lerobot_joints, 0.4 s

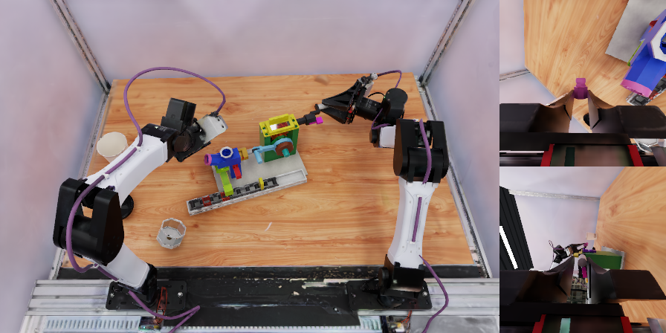R joints -6 137 80 63 -69 94, 512 -185 149, 44 90 4, 6 1 -100, 25. L joints -18 90 66 -30 -8 45, 383 229 133, 58 -5 -81, -72 -51 -48, 27. Camera -179 3 955, 51 4 -86, 1 -100 -4
{"right_j1.pos": -6.0, "right_j2.pos": 136.7, "right_j3.pos": 80.3, "right_j4.pos": 63.0, "right_j5.pos": -69.3, "right_j6.pos": 93.6, "right_grip.pos": 29, "left_j1.pos": -18.2, "left_j2.pos": 90.3, "left_j3.pos": 65.5, "left_j4.pos": -30.0, "left_j5.pos": -7.7, "left_j6.pos": 44.6, "left_grip.pos": 32}

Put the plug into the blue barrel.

{"right_j1.pos": -6.0, "right_j2.pos": 136.7, "right_j3.pos": 80.3, "right_j4.pos": 63.0, "right_j5.pos": -69.3, "right_j6.pos": 93.6, "right_grip.pos": 28, "left_j1.pos": -22.9, "left_j2.pos": 78.5, "left_j3.pos": 59.9, "left_j4.pos": -33.1, "left_j5.pos": -4.8, "left_j6.pos": 64.3, "left_grip.pos": 0}
